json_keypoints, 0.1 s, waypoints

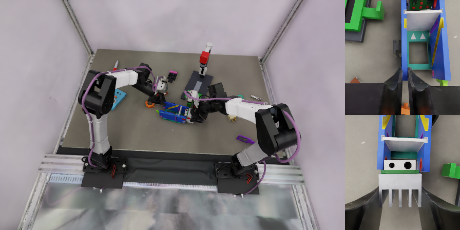R 263 -98 60, 14 74 -66, 98 -20 -1, 49. L 330 50 63, -20 -84 -51, -97 23 0, 8. Camera -192 -1 869, 49 1 -87, 4 -100 2
{"right": {"points": [246.1, -186.9, 138.7, 228.7, -91.5, 60.0, 296.6, -105.0, 59.0]}, "left": {"points": [354.1, 150.2, 123.8, 316.9, 53.0, 62.6, 344.0, 46.6, 62.6]}}

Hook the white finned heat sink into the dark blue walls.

{"right": {"points": [250.5, -186.5, 138.6, 240.4, -92.2, 60.2, 293.9, -103.3, 59.0]}, "left": {"points": [355.4, 149.9, 123.8, 320.9, 52.0, 62.8, 340.3, 47.3, 62.7]}}
